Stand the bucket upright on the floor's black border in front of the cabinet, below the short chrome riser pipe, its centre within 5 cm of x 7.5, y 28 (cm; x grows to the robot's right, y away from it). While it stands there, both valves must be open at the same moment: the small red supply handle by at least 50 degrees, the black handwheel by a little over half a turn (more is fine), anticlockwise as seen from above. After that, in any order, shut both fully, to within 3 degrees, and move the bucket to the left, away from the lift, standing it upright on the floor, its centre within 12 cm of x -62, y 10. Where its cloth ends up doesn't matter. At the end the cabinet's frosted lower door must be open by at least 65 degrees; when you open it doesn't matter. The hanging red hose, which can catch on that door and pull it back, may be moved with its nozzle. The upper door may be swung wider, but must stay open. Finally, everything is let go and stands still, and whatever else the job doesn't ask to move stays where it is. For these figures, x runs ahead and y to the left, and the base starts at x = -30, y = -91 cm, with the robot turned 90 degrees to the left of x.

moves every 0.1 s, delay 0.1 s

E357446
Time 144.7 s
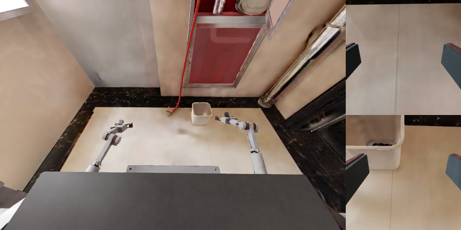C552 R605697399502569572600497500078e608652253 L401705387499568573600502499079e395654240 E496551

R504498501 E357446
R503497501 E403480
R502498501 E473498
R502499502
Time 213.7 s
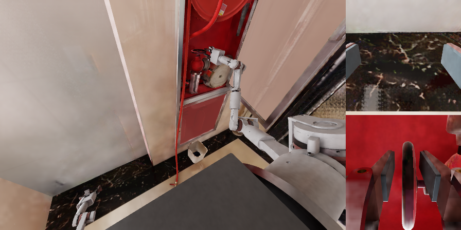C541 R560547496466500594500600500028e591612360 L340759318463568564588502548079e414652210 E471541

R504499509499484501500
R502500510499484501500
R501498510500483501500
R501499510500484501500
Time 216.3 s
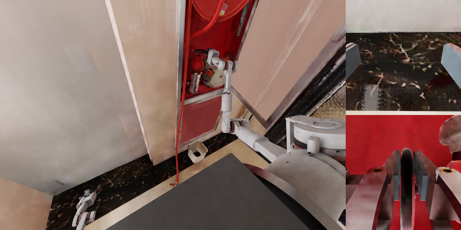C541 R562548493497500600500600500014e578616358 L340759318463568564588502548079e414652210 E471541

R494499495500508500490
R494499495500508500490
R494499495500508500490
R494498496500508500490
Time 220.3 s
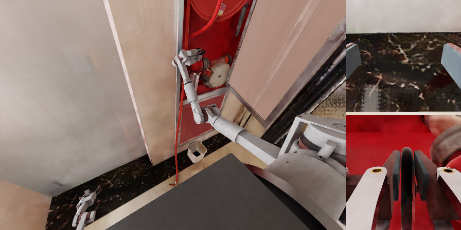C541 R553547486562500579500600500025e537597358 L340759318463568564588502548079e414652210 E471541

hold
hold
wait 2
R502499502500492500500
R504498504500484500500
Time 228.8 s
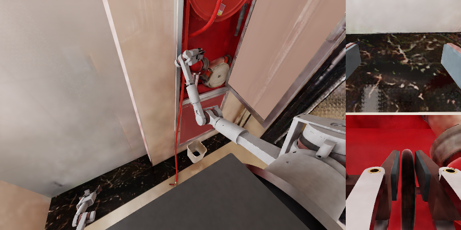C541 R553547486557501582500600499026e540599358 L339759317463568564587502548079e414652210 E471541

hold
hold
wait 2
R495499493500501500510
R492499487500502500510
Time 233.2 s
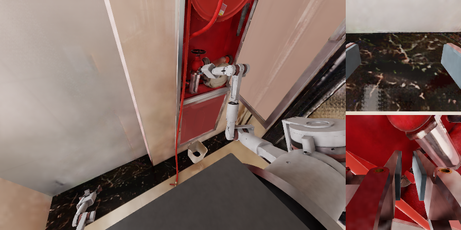C541 R544572451475536590578563496012e586623352 L340759318463568564588502548079e414652210 E471541

R497512499499490486500
R495512499499489487500
R494512500499489487495
R494511501499489487495
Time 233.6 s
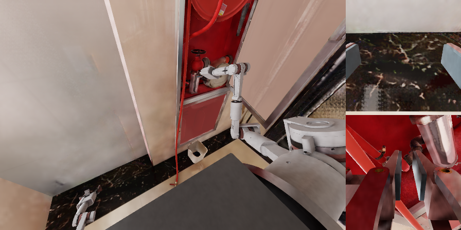C541 R542578451469543584589545510011e593621353 L340759318463568564588502548079e414652210 E471541

R494511501499489487500
R494511501499489487500
R494511500499489487500
R494511500499489487500
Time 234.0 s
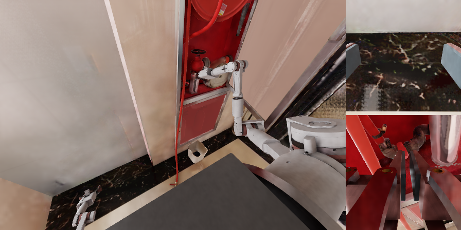C541 R539584451464552578593527525005e597618355 L340759318463568564588502548079e414652210 E471541

R494510501499490488500
R496508501499492490500
R497506501500493492500
R498503501500496496500
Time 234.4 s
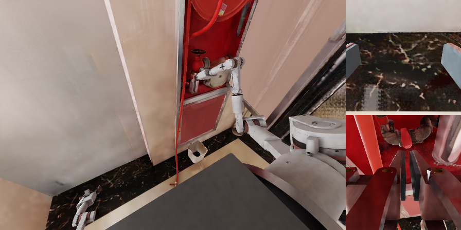C541 R536588451462559572592511539005e599614358 L340759318463568564588502548079e414652210 E471541

R498503500500497497494
R498503500500496496494
R498504500499496495500
R498503500500497495500
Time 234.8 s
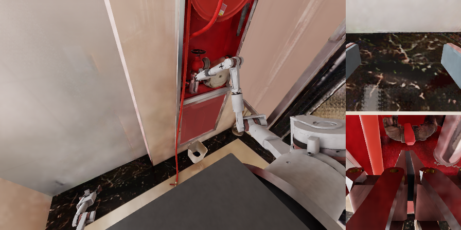C541 R535590451462561569590506544000e599613359 L340759318463568564588502548079e414652210 E471541

R498503500500497496500e494499502
R498503500499496496500e493499502
R498501500
hold
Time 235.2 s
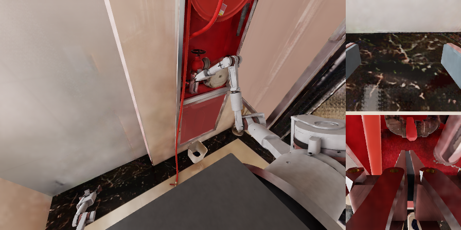C541 R535592451463564567588500548000e598612360 L340759318463568564588502548079e414652210 E471541

hold
hold
R490505510
R481510519
R477512519500500500500
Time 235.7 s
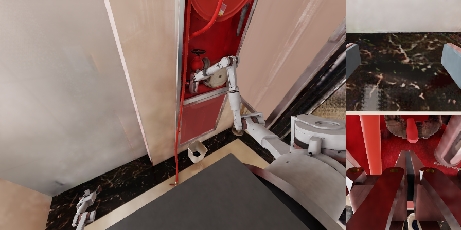C541 R532594454463565567587500548000e596612360 L340759318463568564588502548079e414652210 E471541

R477512519
R484509517
R491505515e485500501
R493504514e486500501
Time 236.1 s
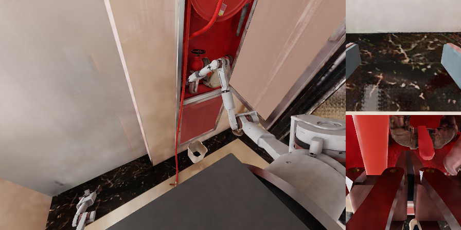C541 R524598462463565567587500549000e589611362 L340759318463568564588502548079e414652210 E471541

R492504514
R503502510
R512499506
R514499507501502500500
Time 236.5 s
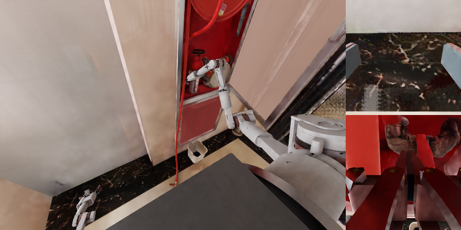C541 R523599466462565566587500549000e586611362 L340759318463568564588502548079e414652210 E471541

R514499507
R514498508500503500500e498500500
R515499509500505500500e495500500
R508499510500504501500
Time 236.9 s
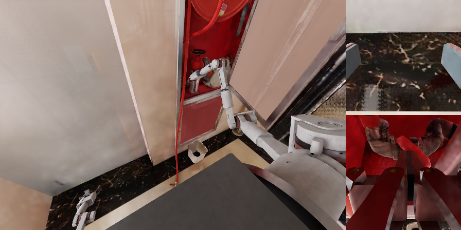C541 R529599470465564569589500545000e587610362 L340759318463568564588502548079e414652210 E471541

R505499512500504500500
R505499513500505500500
R503499513500505500500
R501500509499503500500
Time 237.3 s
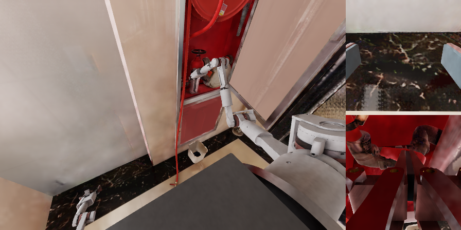C541 R532597476470563572592500539000e585609363 L340759318463568564588502548079e414652210 E471541

R499500505
R499500504500501500500e489501499
R499501504e488501499
R498502501
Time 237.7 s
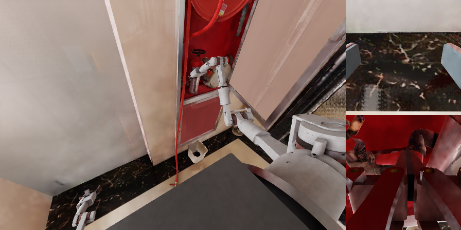C541 R532597477471563572593501537000e582608364 L340759318463568564588502548079e414652210 E471541

hold
R504495494
R507490487
R509484482
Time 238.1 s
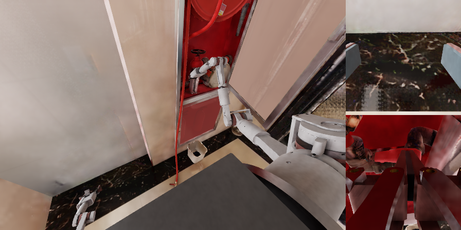C541 R532597476472564572593500537000e582608364 L340759318463568564588502548079e414652210 E471541

R509480480
R509479479
R509478478
R510478477e497497502
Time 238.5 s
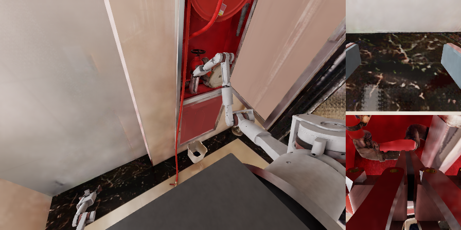C541 R536590467472564571593500537000e584608364 L340759318463568564588502548079e414652210 E471541

R510477477e496496502
R505486488
R501495499
hold
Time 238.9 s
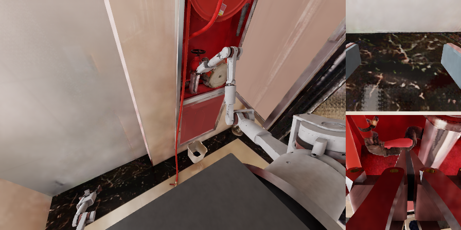C541 R540582460472564572593500537000e584606365 L340759318463568564588502548079e414652211 E471541

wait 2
R502504496500501500514 L500506500
R504508492500501500510 L500512500
R505510492499500500508 L501514500
R506510492 L500512501
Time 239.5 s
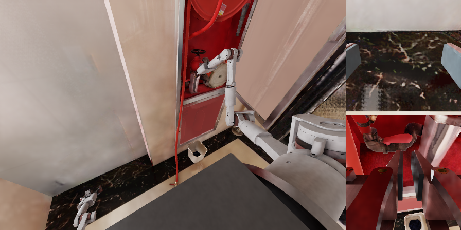C541 R540584458473564572593500536009e585608364 L340763317463568564588502548079e413651215 E471541

R506509492 L500512501
R505510492 L500514500
R505510492 L499513501
R506510492 L501514500
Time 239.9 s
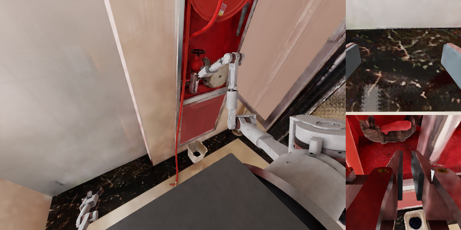C541 R543589455472564571593500536009e587612361 L340769317464568564588503548079e411648224 E471541

R506510492500500500510 L499512501
R505510492499500500510 L500513500
R505510492499500499507e499513499 L499513500
R505511493 L499515501
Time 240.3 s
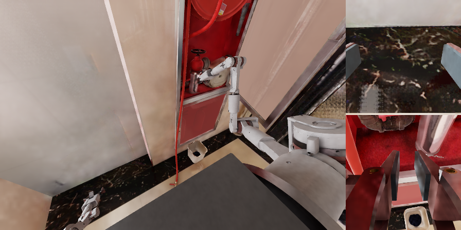C541 R545593451473565571593500536017e590616358 L340773318463568564588502548079e402644233 E471541

R505511493 L500516500
R505512492 L500516500
R505512492 L500516500
R505512493 L500515500
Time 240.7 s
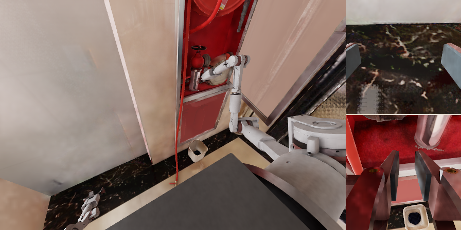C542 R551594448474565571594500534017e592619358 L341777322465568565589502546079e402647236 E471541

R504512494500500500512 L500515499
R504513494500499500512 L500516500
R504513494500499500508 L500516500
R504513495 L500515500
